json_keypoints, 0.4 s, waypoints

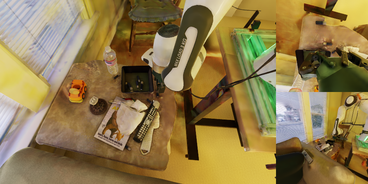R 428 8 73, -1 1 -100, -21 98 1, 70. Camera 496 383 721, 4 -45 -89, -100 -9 0
{"arm": {"points": [429.6, 7.5, 193.0, 437.6, -35.9, 72.7, 418.9, 52.3, 73.4]}}

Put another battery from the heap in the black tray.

{"arm": {"points": [418.1, 13.6, 172.9, 425.0, -31.1, 52.9, 411.4, 58.3, 52.9]}}
